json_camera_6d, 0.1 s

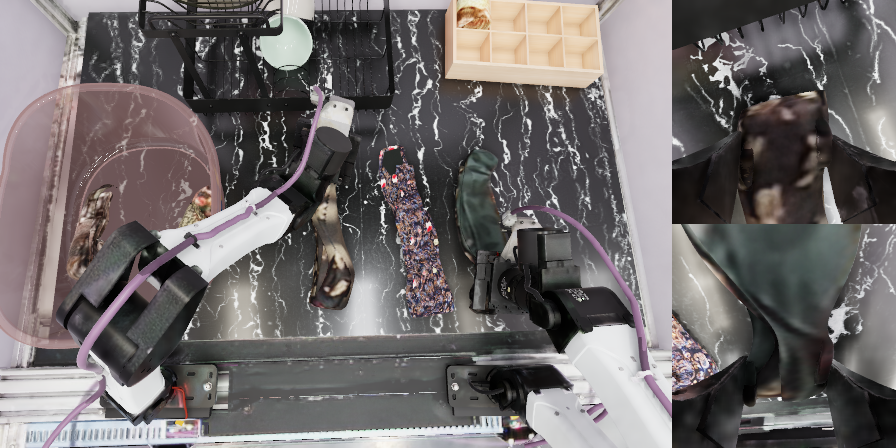R 288 129 688, 1 -5 100, 100 7 0, 60. L -15 -141 737, 21 -62 76, 96 28 -3, 62. Camera 718, 2 -19 -98
{"right": {"position": [0.288, 0.129, 0.688], "rotation": [0.069, -0.996, -0.051, 0.998, 0.069, -0.005], "gripper": 0.060}, "left": {"position": [-0.015, -0.141, 0.737], "rotation": [0.197, -0.729, -0.655, 0.958, 0.284, -0.027], "gripper": 0.062}}

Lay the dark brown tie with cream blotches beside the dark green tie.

{"right": {"position": [0.288, 0.129, 0.688], "rotation": [0.069, -0.996, -0.051, 0.998, 0.069, -0.005], "gripper": 0.020}, "left": {"position": [-0.016, -0.141, 0.739], "rotation": [0.201, -0.729, -0.655, 0.958, 0.286, -0.023], "gripper": 0.021}}
